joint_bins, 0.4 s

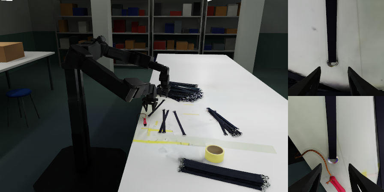R joints -63 17 92 -81 -64 4 77, 423 -20 43, 0 0 -100, 95 -32 0, 48. L joints 67 -34 -80 53 -2 -77 -11, 513 302 39, -1 -1 -100, -96 29 1, 48. Camera 527 -1490 691, -9 93 -34, 100 10 0

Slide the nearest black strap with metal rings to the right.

127 128 129 128 127 128 128 123 129 128 127 127 127 128 130 123
